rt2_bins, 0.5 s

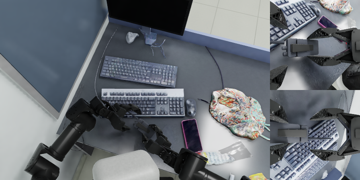R 362 -88 69, 70 42 -58, 69 -60 40, 51. L 406 -34 81, -10 -66 -74, -66 60 -45, 87. Camera 69 -38 1243, 41 1 -91, -2 -100 -1

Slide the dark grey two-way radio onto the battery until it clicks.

0 131 124 132 158 171 139 228 120 119 133 91 70 119 12
